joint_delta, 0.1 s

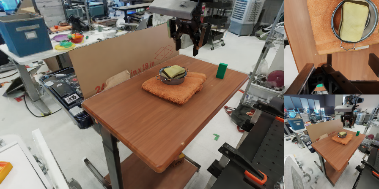R joints 16 21 -14 -115 -9 135 98, 601 -4 136, 1 -18 -98, 100 2 0, 65. Camera 287 476 343, 61 -54 -58, -66 -75 -1

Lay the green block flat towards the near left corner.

R530454457413374548548501
